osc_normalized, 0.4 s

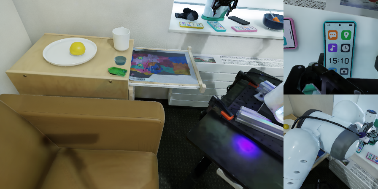R 522 -499 115, -1 -2 -100, 64 76 -2, 88. Camera 99 624 490, 47 -51 -72, -69 -72 6

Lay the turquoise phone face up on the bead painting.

[-0.031, -0.091, -0.022, 0.010, -0.002, -0.006, -0.99]
